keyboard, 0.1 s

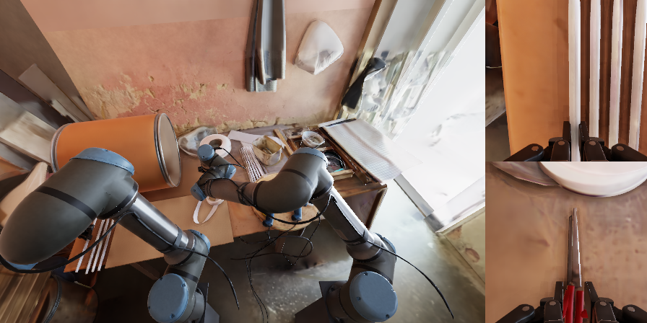R -198 873 751, -6 90 42, 99 0 16, 25. L -726 874 360, 0 100 1, 98 -1 19, 10. Camera 911, -1 72 69, 100 1 0

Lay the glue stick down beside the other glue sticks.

R> a1 f2 w5 x1 L> f4 w1 x10
